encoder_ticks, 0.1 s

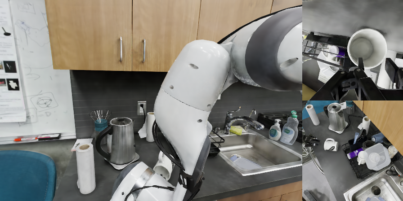R joints 49 39 -3 -120 -69 106 145, 475 177 73, 51 -79 -35, 78 59 -22, 41. Camera 65 506 549, 79 -55 -25, -56 -82 4
2604,2486,2017,682,1262,3250,3699,41

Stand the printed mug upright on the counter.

2593,2459,2023,651,1296,3246,3685,42
